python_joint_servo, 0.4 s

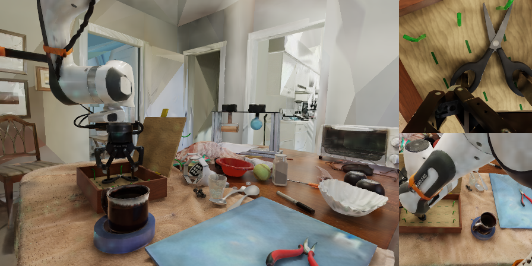R joints 6 16 20 -142 -20 154 155, 411 216 32, -1 -3 -100, 93 -37 0, 61. Camera 166 -401 233, 68 73 -9, 74 -68 3
arm.servo_j([0.105, 0.286, 0.343, -2.475, -0.352, 2.693, 2.708])
arm.gripper.move(0.061)

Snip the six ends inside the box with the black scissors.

arm.servo_j([0.106, 0.286, 0.342, -2.475, -0.352, 2.699, 2.708])
arm.gripper.move(0.021)
